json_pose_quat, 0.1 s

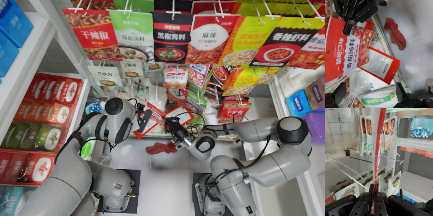R 369 23 349, 60 76 24, -79 62 -1, 4. L 327 161 411, 27 -13 -95, -87 40 -30, 90. Camera -37 23 1277, 45 1 -89, 4 -100 1
{"right": {"position": [0.369, 0.023, 0.349], "rotation": [0.711, -0.272, 0.551, 0.343], "gripper": 0.004}, "left": {"position": [0.327, 0.161, 0.411], "rotation": [0.080, -0.532, 0.833, -0.128], "gripper": 0.090}}

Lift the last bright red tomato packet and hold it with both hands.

{"right": {"position": [0.357, 0.054, 0.340], "rotation": [0.725, -0.323, 0.514, 0.326], "gripper": 0.000}, "left": {"rotation": [0.079, -0.532, 0.833, -0.128]}}
